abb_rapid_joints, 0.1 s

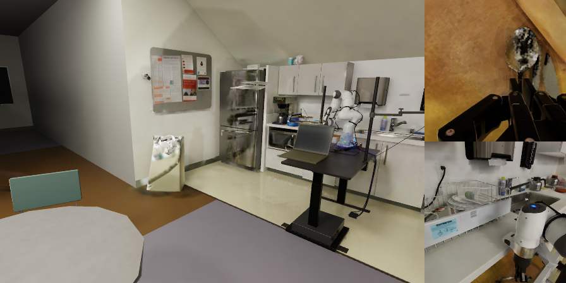R joints 38 32 7 -136 -17 168 14, 321 362 -132, -1 1 -100, -72 70 1, 11. Camera -3007 -694 587, 71 67 -23, 69 -73 0
MoveAbsJ [37.9,32.4,7.3,-136.0,-17.3,168.2,13.8], vmax, fine, tool0;
g_MoveTo 11.3;

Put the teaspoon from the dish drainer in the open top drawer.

MoveAbsJ [40.0,34.5,5.2,-134.4,-17.7,168.8,16.0], vmax, fine, tool0;
g_MoveTo 0.0;
